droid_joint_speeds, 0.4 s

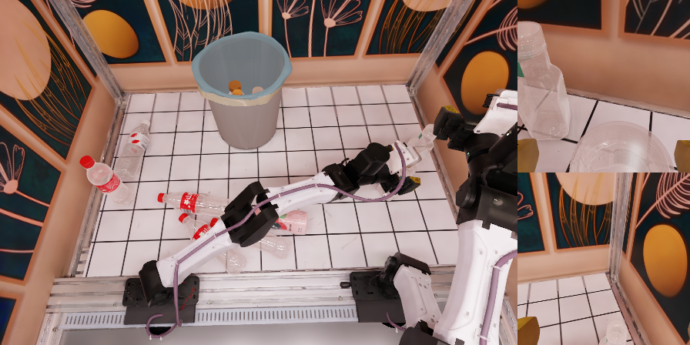R joints -24 45 56 -21 -10 -6, 281 -412 380, 94 -28 -18, -27 -96 7, 82. L joints -65 157 137 6 9 2, 289 -382 143, 26 -93 -26, -96 -27 0, 76. Camera -107 26 855, 49 1 -87, -2 -100 -2

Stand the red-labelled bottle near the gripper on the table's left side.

[0.00, 0.00, 0.00, 0.00, 0.00, 0.00, 0.16, 0.02, -0.67, -0.71, 0.10, 0.02, -0.01, 0.21]
